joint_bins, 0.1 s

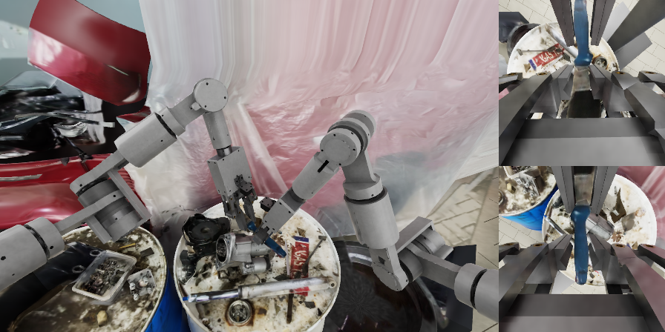R joints 154 -99 -100 -94 25 128 3, 505 -26 279, 25 31 -92, 77 -63 -1, 24. L joints 8 98 -53 -54 -68 109 59, 545 17 287, -21 -24 -95, -76 65 0, 22. Torso joints 59. Base. Camera 102 2 786, 82 1 -58, 1 -100 -1

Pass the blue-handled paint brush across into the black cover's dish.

128 128 128 128 128 128 128 0 128 128 128 128 128 128 129 1 128 128 128 128
